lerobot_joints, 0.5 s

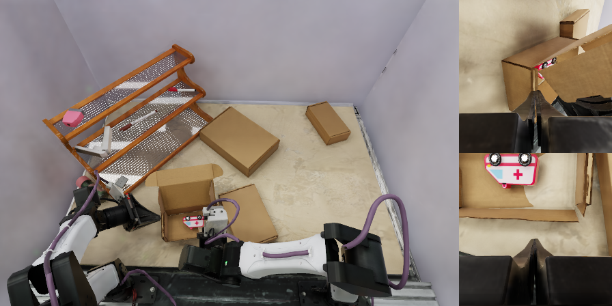R joints 84 100 60 -23 39 68, 120 66 51, 65 28 -70, 19 -96 -20, 0. L joints 25 65 22 -27 58 -10, 198 235 69, 50 -70 -51, 11 -53 84, 0. Camera -89 -3 856, 56 1 -83, 3 -100 0
{"right_j1.pos": 83.9, "right_j2.pos": 100.3, "right_j3.pos": 59.7, "right_j4.pos": -22.9, "right_j5.pos": 38.7, "right_j6.pos": 67.7, "right_grip.pos": 0, "left_j1.pos": 24.7, "left_j2.pos": 64.8, "left_j3.pos": 22.2, "left_j4.pos": -27.3, "left_j5.pos": 57.6, "left_j6.pos": -10.1, "left_grip.pos": 0}

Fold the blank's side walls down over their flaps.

{"right_j1.pos": 82.6, "right_j2.pos": 100.7, "right_j3.pos": 59.3, "right_j4.pos": -21.6, "right_j5.pos": 39.1, "right_j6.pos": 66.0, "right_grip.pos": 0, "left_j1.pos": 24.4, "left_j2.pos": 67.8, "left_j3.pos": 18.0, "left_j4.pos": -20.3, "left_j5.pos": 60.4, "left_j6.pos": -10.6, "left_grip.pos": 0}
